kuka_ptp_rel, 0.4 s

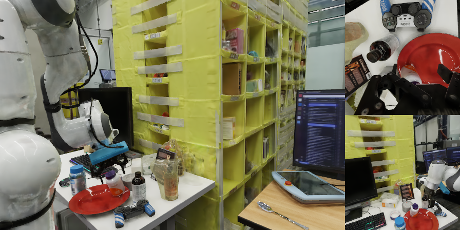R joints -11 -3 31 -159 -29 170 -9, 400 168 128, 26 -2 -97, -81 54 -23, 88. Camera -182 -480 496, 85 51 -13, 51 -86 -4

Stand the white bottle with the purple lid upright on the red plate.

PTP_REL {A1 2.34, A2 4.76, A3 0.99, A4 6.77, A5 -11.07, A6 -4.24, A7 15.23}
GRIP(87.6)
